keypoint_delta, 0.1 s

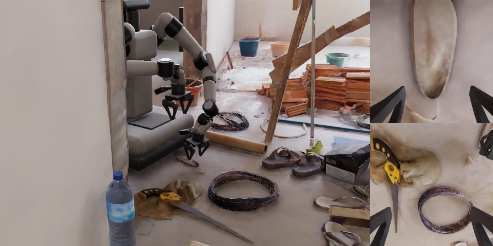R -26 534 1570, 0 100 1, 55 -1 83, 89. L 49 819 1779, -14 98 10, 72 3 69, 75. Camera 866, 0 34 94, 100 0 0

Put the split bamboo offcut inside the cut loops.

R501498502 L494499491517497503498502511
